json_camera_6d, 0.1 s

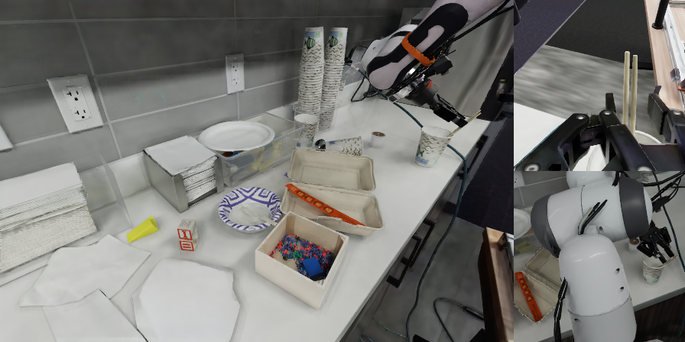R 604 -150 738, 78 63 -6, -45 49 -74, 37. Camera 430, 0 -84 -54
{"arm": {"position": [0.604, -0.150, 0.738], "rotation": [0.438, -0.605, -0.665, -0.455, 0.489, -0.744], "gripper": 0.037}}

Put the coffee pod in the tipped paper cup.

{"arm": {"position": [0.574, -0.172, 0.749], "rotation": [0.501, -0.573, -0.648, -0.439, 0.476, -0.762], "gripper": 0.075}}
